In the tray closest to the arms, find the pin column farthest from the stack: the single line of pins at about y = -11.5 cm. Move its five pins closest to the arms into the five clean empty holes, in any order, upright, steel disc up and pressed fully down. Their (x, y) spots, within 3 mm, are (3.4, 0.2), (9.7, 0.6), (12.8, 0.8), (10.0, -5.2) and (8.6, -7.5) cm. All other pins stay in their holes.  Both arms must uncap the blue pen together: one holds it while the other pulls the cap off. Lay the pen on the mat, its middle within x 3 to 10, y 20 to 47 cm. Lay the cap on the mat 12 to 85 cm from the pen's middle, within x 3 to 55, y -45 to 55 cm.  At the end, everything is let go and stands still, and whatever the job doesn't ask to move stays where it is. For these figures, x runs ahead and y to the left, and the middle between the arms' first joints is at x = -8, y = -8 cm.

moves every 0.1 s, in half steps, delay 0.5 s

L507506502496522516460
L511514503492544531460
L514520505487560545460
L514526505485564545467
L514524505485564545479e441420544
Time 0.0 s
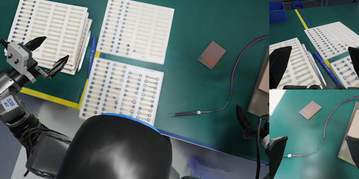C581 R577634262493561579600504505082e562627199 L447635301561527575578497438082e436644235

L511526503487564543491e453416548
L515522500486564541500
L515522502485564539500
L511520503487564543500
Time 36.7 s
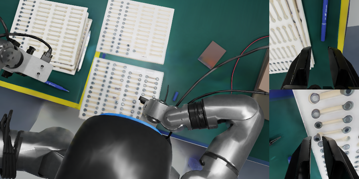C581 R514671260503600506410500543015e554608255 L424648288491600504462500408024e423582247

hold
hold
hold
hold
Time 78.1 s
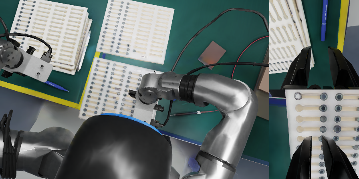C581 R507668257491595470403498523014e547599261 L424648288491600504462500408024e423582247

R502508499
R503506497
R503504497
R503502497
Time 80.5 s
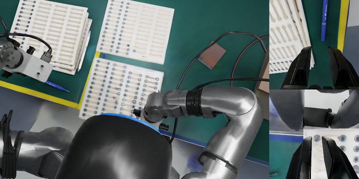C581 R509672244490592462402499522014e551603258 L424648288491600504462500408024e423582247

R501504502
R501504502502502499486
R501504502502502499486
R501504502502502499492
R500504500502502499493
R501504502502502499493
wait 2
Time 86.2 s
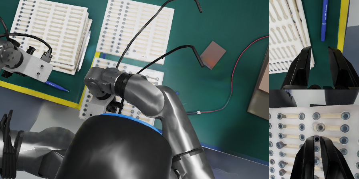C581 R482672259516589457406527520008e512608261 L424648288491600504462500408024e423582247

R501504498509498525492
R501504498505496511492
hold
hold
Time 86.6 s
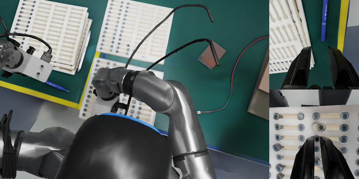C581 R482672259502591459404513523008e516604263 L424648288491600504462500408024e423582247

hold
hold
hold
hold
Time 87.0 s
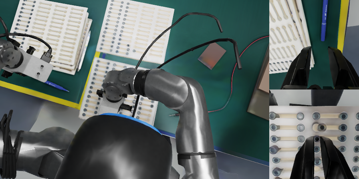C581 R482672259490592462403499523008e522602264 L424648288491600504462500408024e423582247

R502504499500500500514
R500504500500500500506
hold
R504504499
R504504499
R502504499
R502504499
R502496499
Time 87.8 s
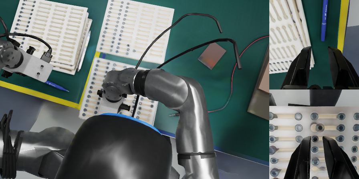C581 R482672259489592462403498523015e522602264 L424648288491600504462500408024e423582247

R502488499
R502476499
R499468502
R525444508
R554424517500502506500
R588426518499504513500
R601444506498502517500
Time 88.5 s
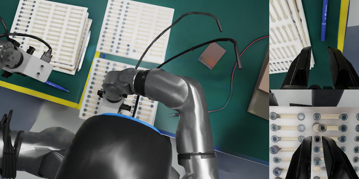C581 R483671259491592463403499522014e523601264 L424648288491600504462500408024e423582247

R614462509500500516500e620486462
R619468512502500516500e613500451
R620468516503500518500
R619464518503500520500
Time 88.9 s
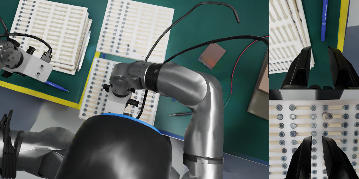C581 R490661262489593464403498525014e530594264 L424648288491600504462500408024e423582247

R621464520503500518500
R622464522503500518500
R578474514504500514500
R534484510504500509500
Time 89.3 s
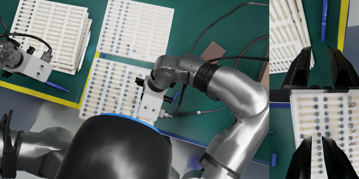C581 R510654264477590464406488531014e550590258 L424648288491600504462500408024e423582247

R507492502
R501496502
R501496504
R499496504
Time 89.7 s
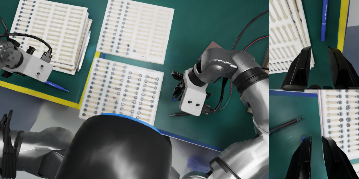C581 R531649267468588465407479532014e560591250 L424648288491600504462500408024e423582247

R501496502
R499498502
hold
hold
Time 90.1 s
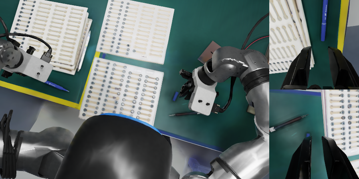C581 R534648268467588466408477531014e561592249 L424648288491600504462500408024e423582247

hold
hold
hold
hold
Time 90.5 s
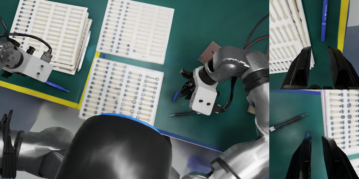C581 R534648268466588466408477531014e561591249 L424648288491600504462500408024e423582247

hold
hold
hold
hold
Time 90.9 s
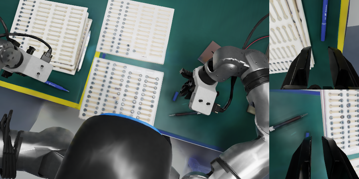C581 R534648268466588466408476531014e561591249 L424648288491600504462500408024e423582247

hold
hold
hold
hold
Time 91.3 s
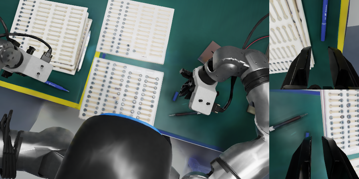C581 R534648268466588466408476531014e561592249 L424648288491600504462500408024e423582247

done
